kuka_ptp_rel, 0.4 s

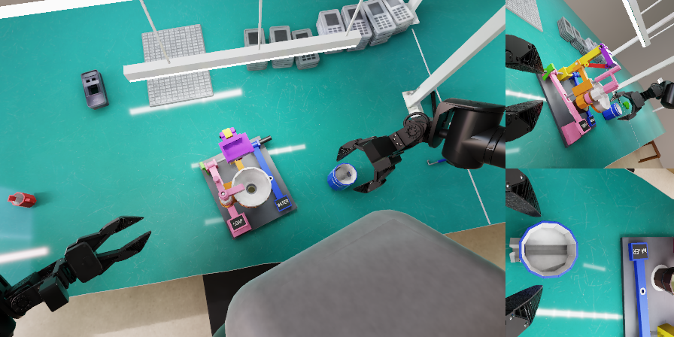R joints -77 -74 112 -103 -21 -2 48, 316 -254 46, -10 49 -87, 98 22 1, 89. L joints -10 83 -66 -75 15 -73 -6, 275 301 151, 37 -89 -28, -85 -20 -48, 36. Camera 168 51 861, 27 -6 -96, -21 -98 0

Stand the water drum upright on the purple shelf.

R: PTP_REL {A1 1.70, A2 2.60, A3 0.63, A4 1.41, A5 0.07, A6 0.30, A7 -2.63}
R: GRIP(88.3)
L: GRIP(36.6)
